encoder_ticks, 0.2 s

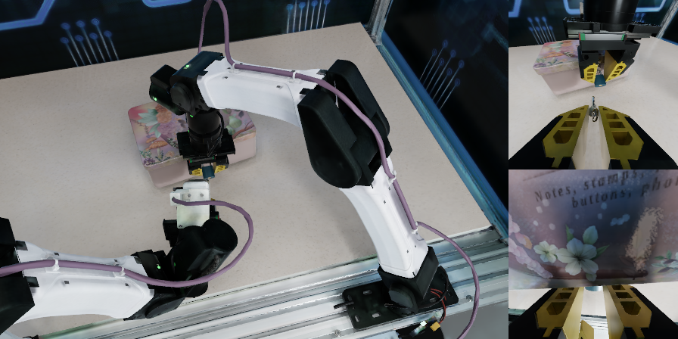R joints 41 127 108 -69 -4 41, 320 -10 67, -3 7 -100, 0 -100 -7, 24. L joints -71 98 32 27 -53 -33, 241 18 80, 91 -18 -38, -19 -98 0, 12. Camera -103 -8 702, 53 -13 -84, -23 -97 0
2513,3496,3272,1264,2005,2513,24,1239,3158,2418,2360,1441,1676,12

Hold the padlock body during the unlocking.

2496,3549,3359,1134,1957,2507,0,1212,3246,2474,2341,1358,1619,0
